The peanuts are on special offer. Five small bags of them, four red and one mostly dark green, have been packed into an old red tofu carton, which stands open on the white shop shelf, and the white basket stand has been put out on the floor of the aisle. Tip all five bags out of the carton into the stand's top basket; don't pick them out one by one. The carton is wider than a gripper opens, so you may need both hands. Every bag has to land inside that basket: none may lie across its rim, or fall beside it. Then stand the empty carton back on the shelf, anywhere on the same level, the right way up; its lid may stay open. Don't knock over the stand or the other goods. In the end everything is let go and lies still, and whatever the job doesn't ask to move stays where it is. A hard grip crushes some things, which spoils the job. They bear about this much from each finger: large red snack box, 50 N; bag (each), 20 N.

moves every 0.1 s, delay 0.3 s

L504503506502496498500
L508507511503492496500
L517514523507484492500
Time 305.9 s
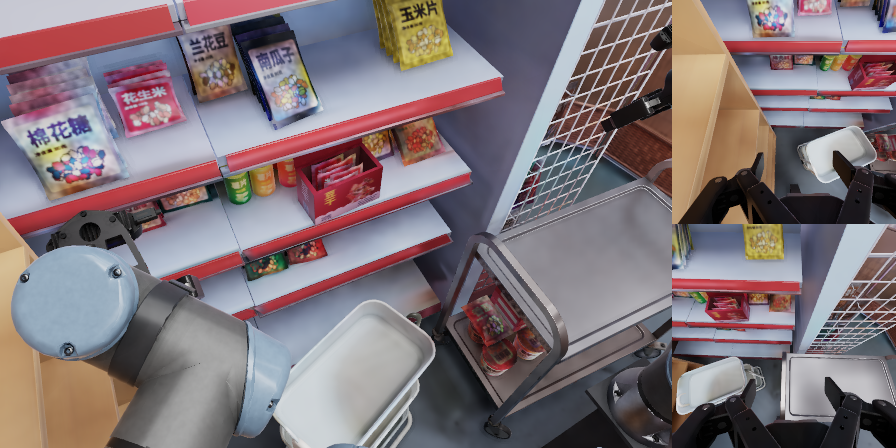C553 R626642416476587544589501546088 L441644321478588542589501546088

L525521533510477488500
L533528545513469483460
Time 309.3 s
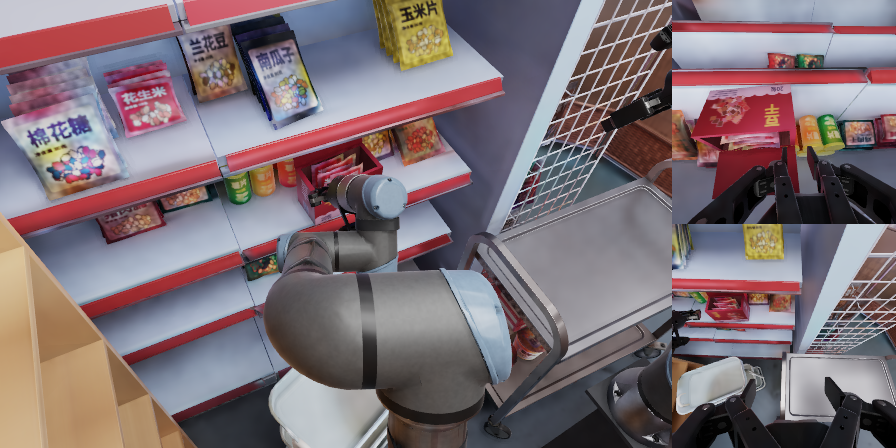C553 R626642416476587544589501546088 L494714438463567564412497452030

L498502501
L499501501
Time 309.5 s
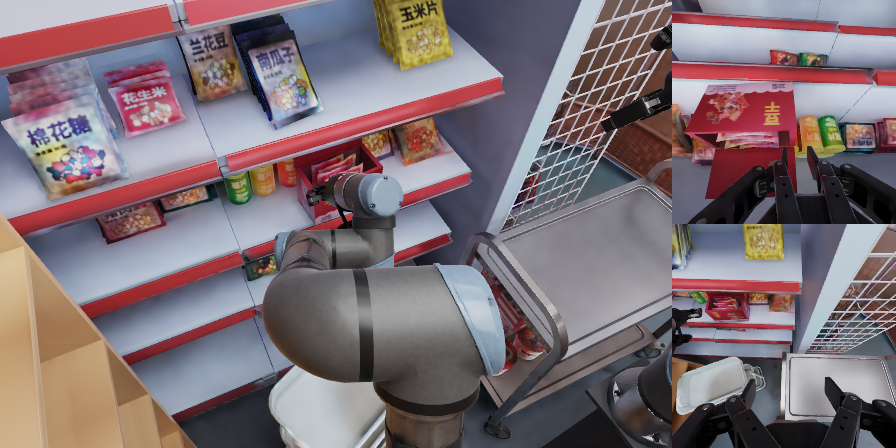C553 R626642416476587544589501546088 L493715440463567564413499451030

hold
hold
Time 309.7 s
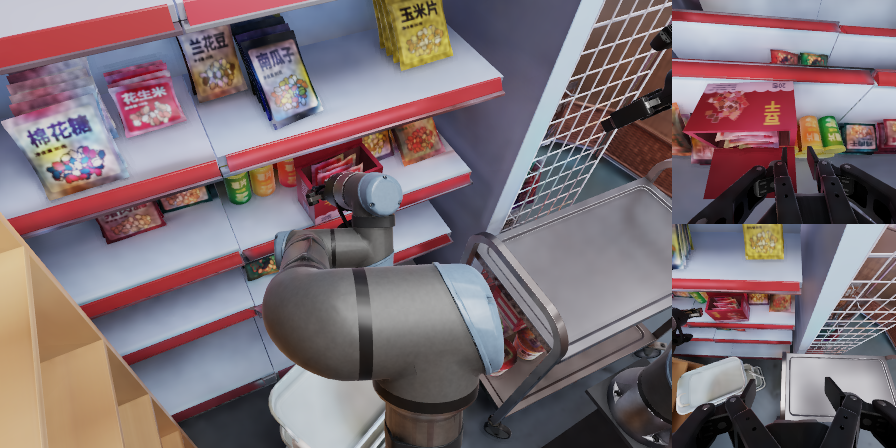C553 R626642416476587544589501546088 L492715440463567564413500450030

hold
hold
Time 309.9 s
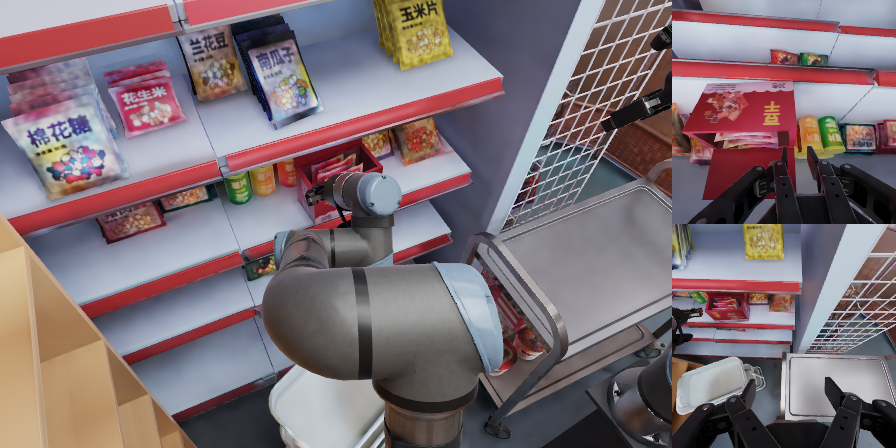C553 R626642416476587544589501546088 L492716440463567564413500450030

L496504506
L492509514
L486517525
L481524534
L479528537
L479530537
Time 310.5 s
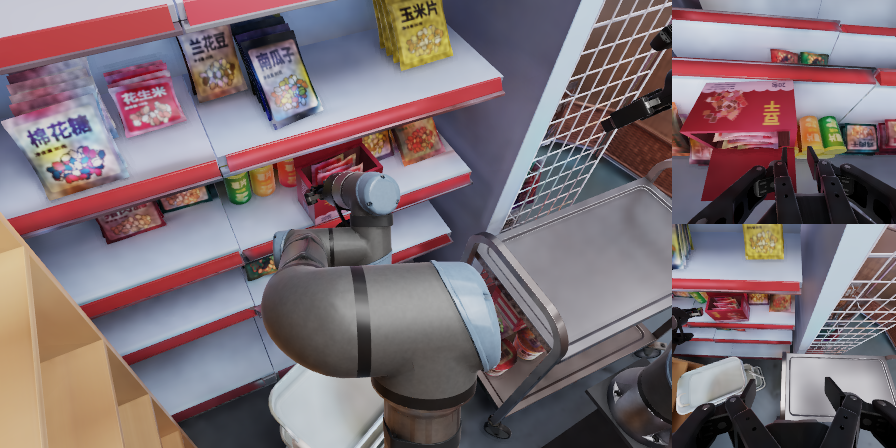C553 R626642416476587544589501546088 L491716442463567564413500450030

L481529532
L484528528
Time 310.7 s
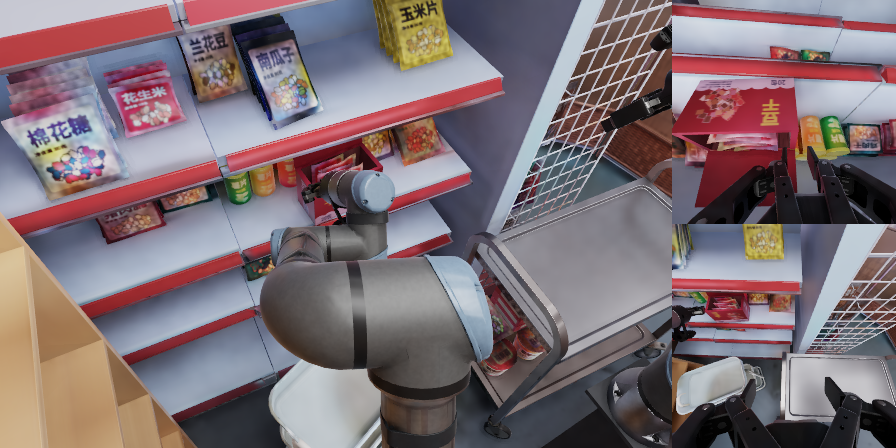C553 R626642416476587544589501546088 L489719445463567564413500450030

L487525522
L489523519
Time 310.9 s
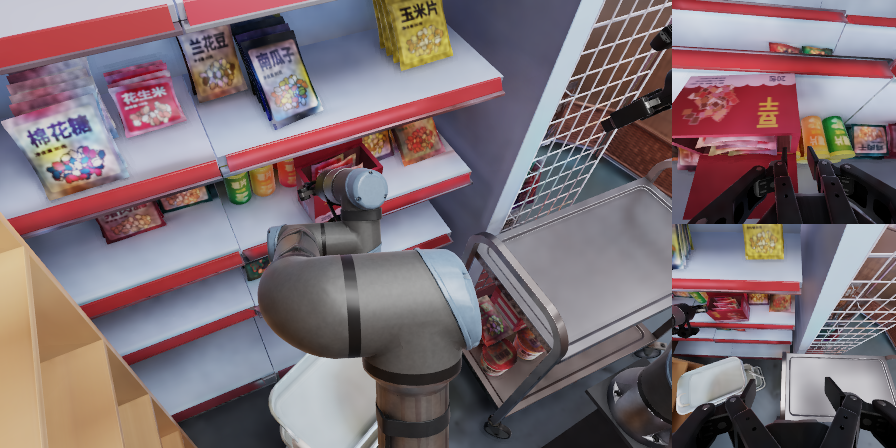C553 R626642416476587544589501546088 L486722450463567564413500450030

L493517513
L495512508
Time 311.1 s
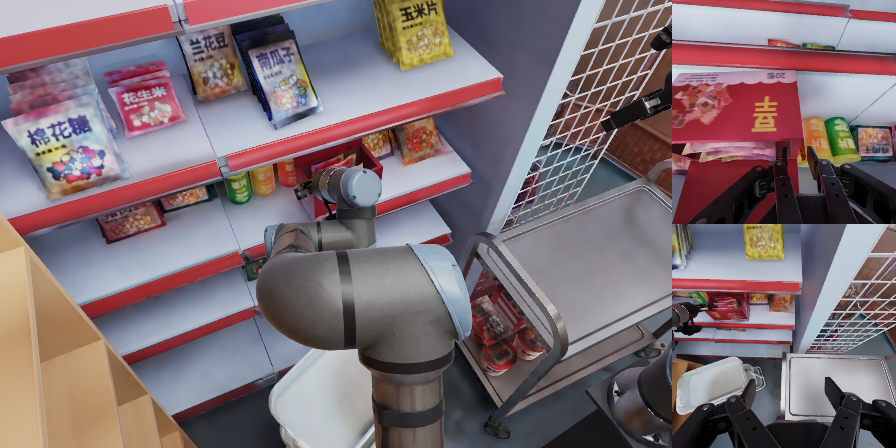C553 R626642416476587544589501546088 L484726453463567564413500450030

L498509504
L500507501
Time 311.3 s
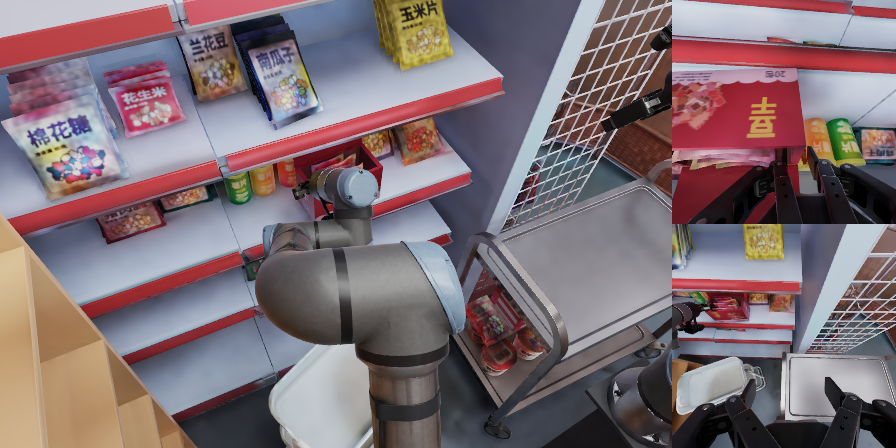C553 R626642416476587544589501546088 L483728456463567564413500450029

L501505500
L501505500
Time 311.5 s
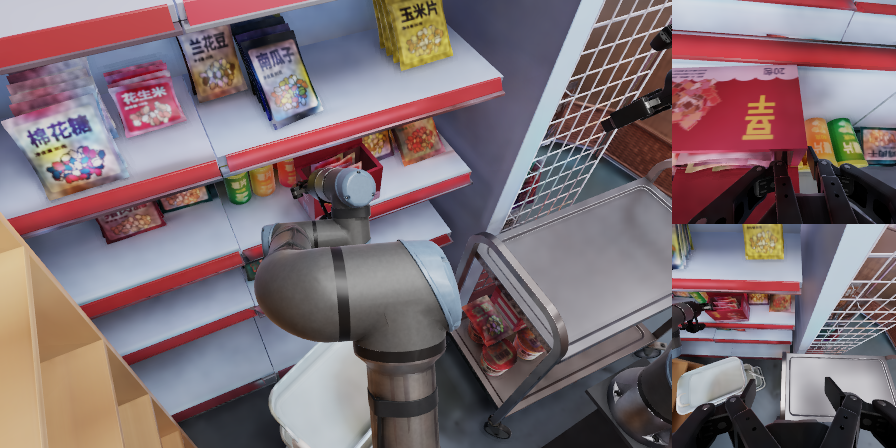C553 R626642416476587544589501546088 L482729457463567565413500450029

L502505499
L502505499
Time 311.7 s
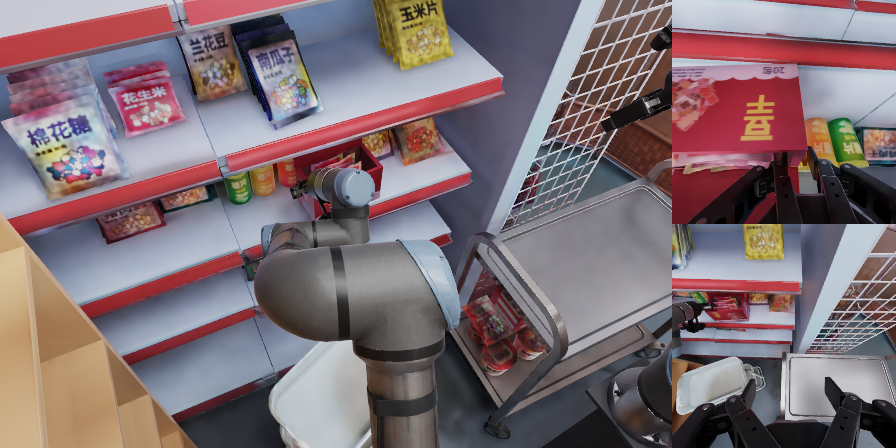C553 R626642416476587544589501546088 L482730457463566565414500450029

L502505499
L502504499
L502504499
L502504499
L502504499
L502504499
L502504499499500500489
L502504499499500500489
L502504499499500500489
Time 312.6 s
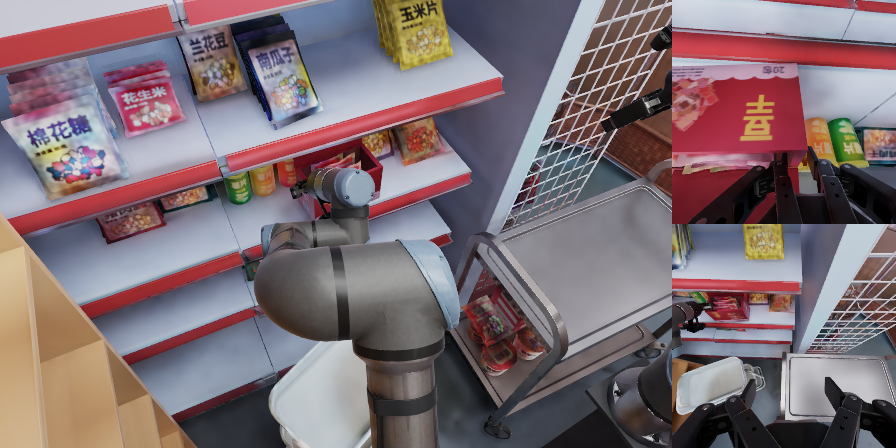C553 R626642416476587544589501546088 L482730458463566565414500450029

L502504499
L501504499
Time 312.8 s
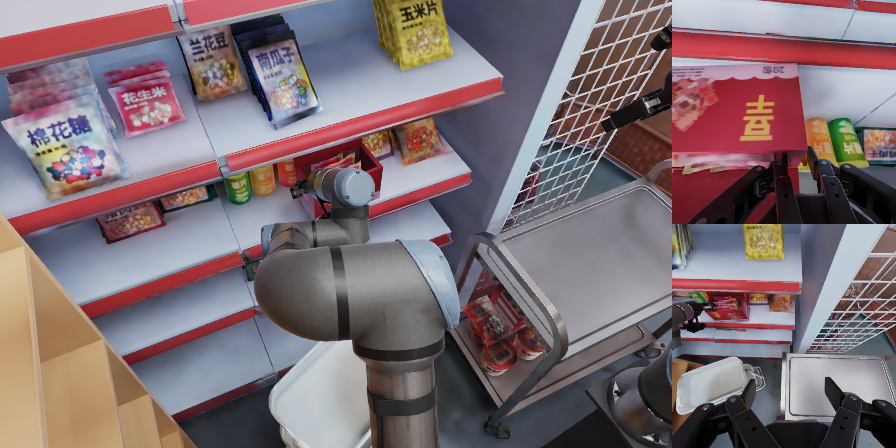C553 R626642416476587544589501546088 L482730458463566565414500450029

L501502499
hold
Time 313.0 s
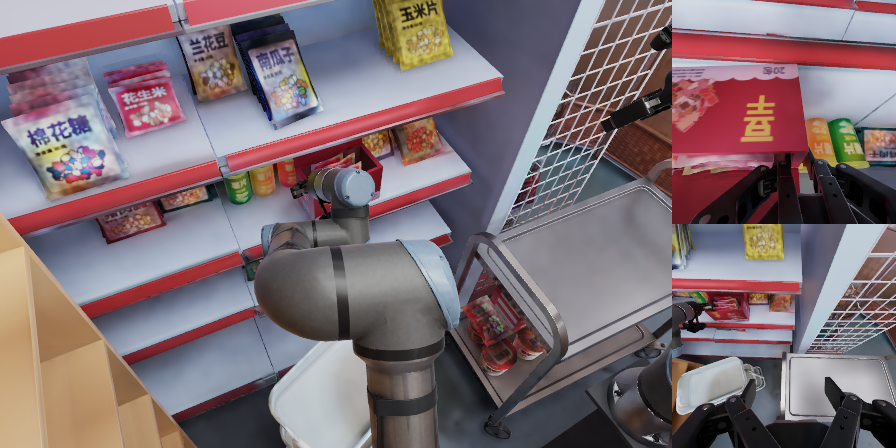C553 R626642416476587544589501546088 L482730458463567564413500450020

hold
hold
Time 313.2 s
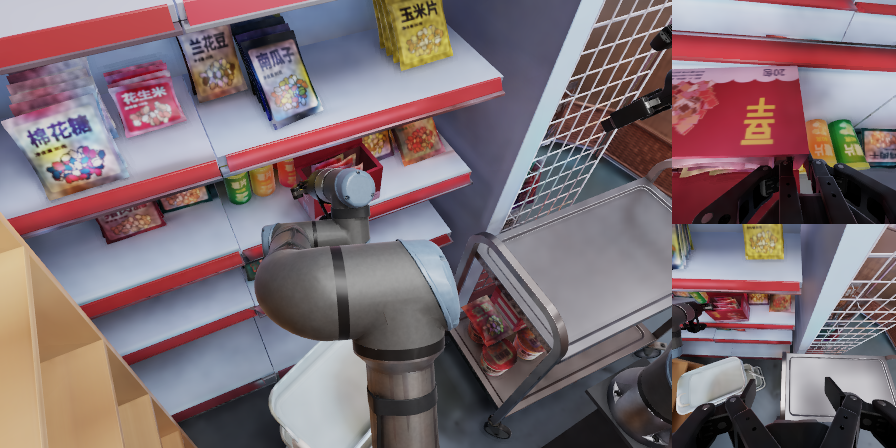C553 R626642416476587544589501546088 L482731457463567564413500450018

hold
hold
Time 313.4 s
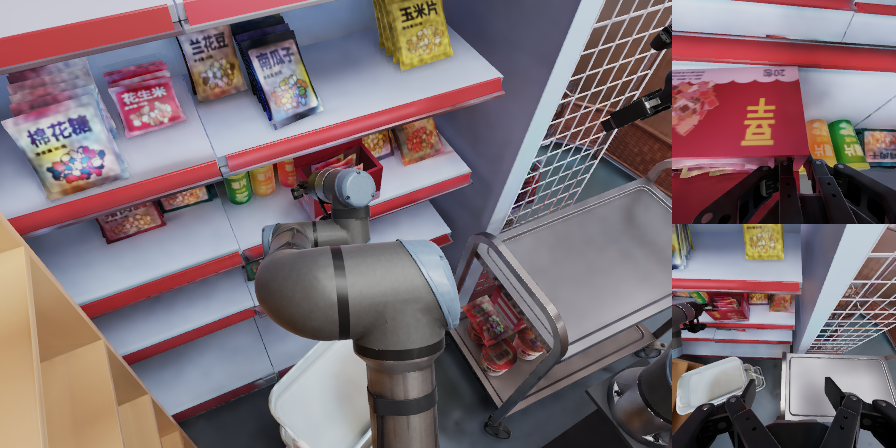C553 R626642416476587544589501546088 L482731457463567564414500450018

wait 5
L500500500500501500482
L500500500500501500482
L500500500500500500482
L499499500
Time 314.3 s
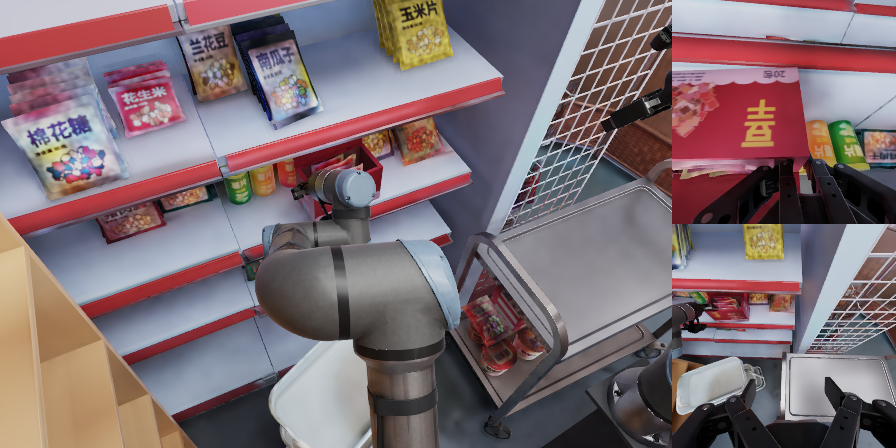C553 R626642416476587544589501546088 L482731457463567564414500450018

L499499500500500500488
L499499500500500500488
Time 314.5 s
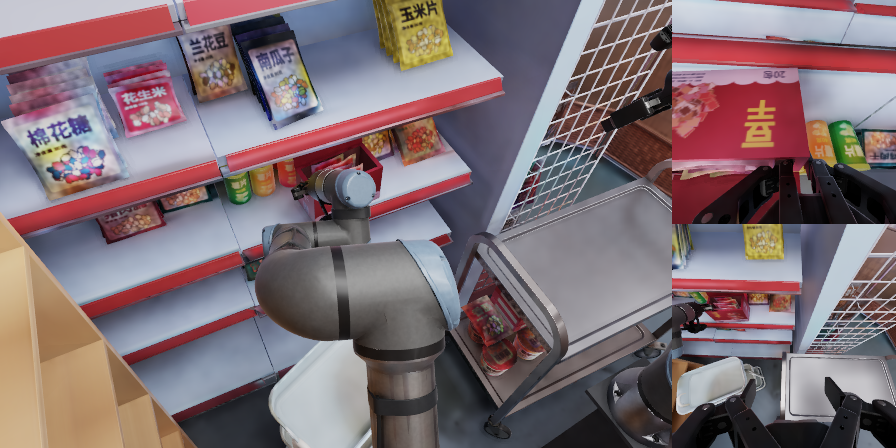C553 R626642416476587544589501546088 L482731457463567564413500450016

L499499500500500500487
hold
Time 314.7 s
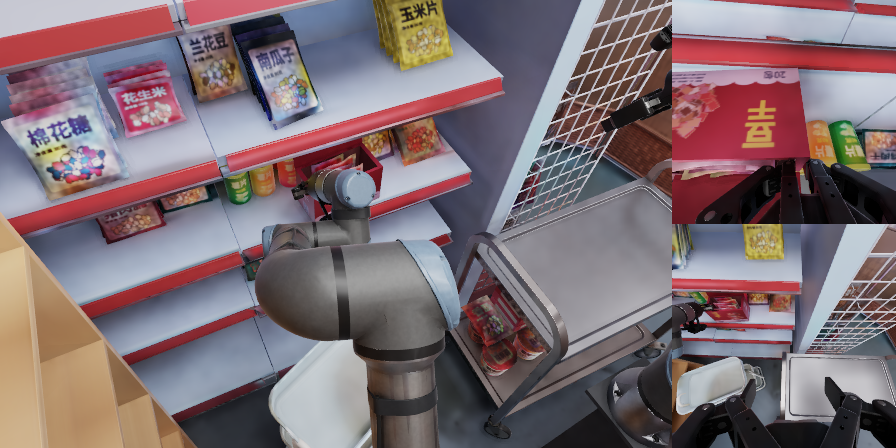C553 R626642416476587544589501546088 L482731457463567564413500450013

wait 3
L502489497
L504480494
L516477475
L526476457
L537481439501501500490
L544483427
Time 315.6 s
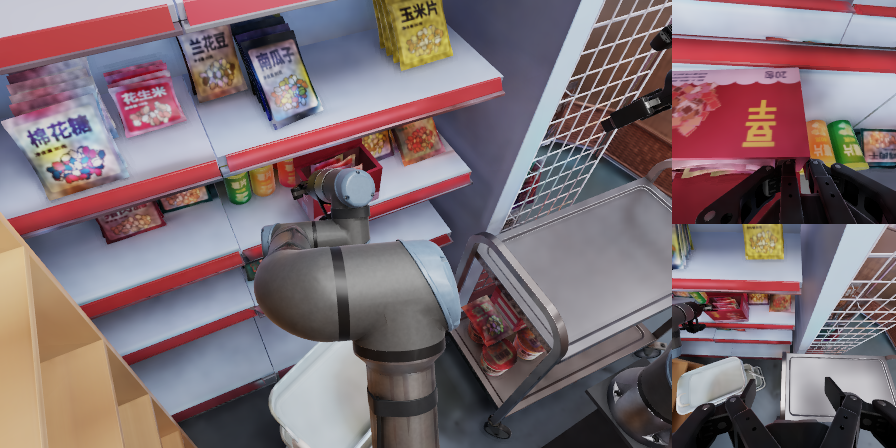C553 R626642416476587544589501546088 L482730456463567564413499450013

L548487419501506505490
L549490415500510509490
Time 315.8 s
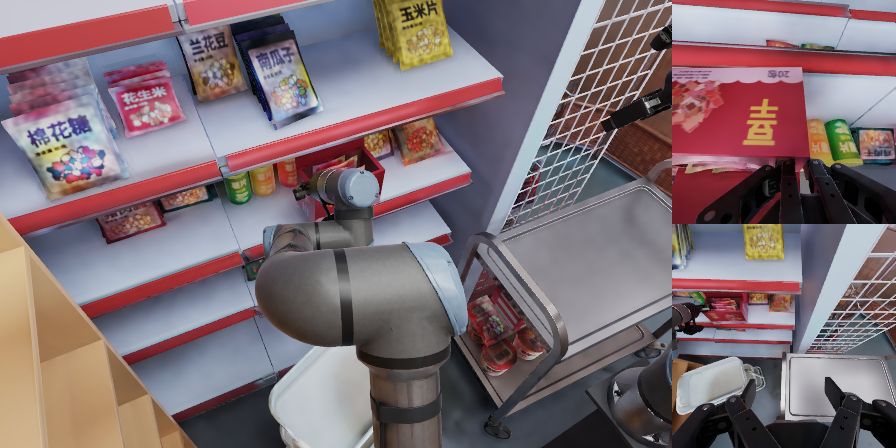C553 R626642416476587544589501546088 L485727452463568564413499450013

L544494425500518517490
L537497436499524523490
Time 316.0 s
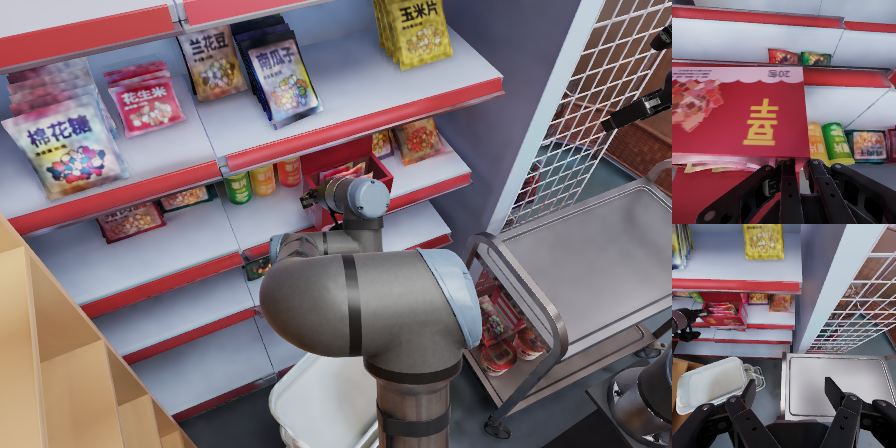C553 R626642416476587544589501546088 L490725444463567564413499451013

L530500449499528528490
L524501460498531531490
